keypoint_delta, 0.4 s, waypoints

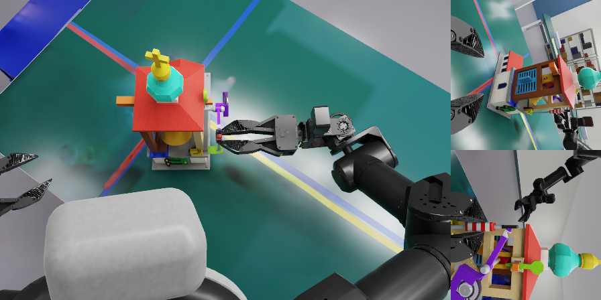R -7 911 305, -100 0 -4, -4 -4 100, 14. L -400 923 236, 76 31 57, 52 23 -82, 54. Camera 1114, 0 96 29, 100 0 0

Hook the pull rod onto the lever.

R500506508499496513500500485 L500499500498501504503503497
